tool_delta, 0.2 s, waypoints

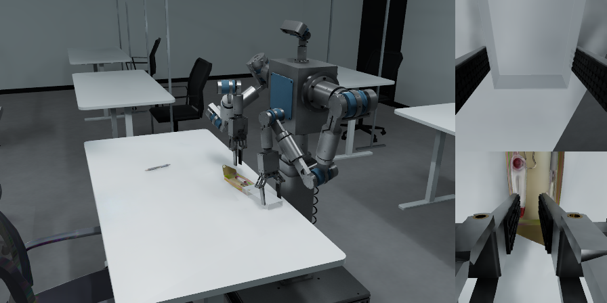R 47 756 1930, 0 100 0, -86 0 -52, 18. L 185 841 1689, 9 99 -14, 86 -1 52, 73. Camera 861, 0 34 94, 100 0 0

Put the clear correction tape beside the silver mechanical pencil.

R500500510499500500499 L500500500500500500491
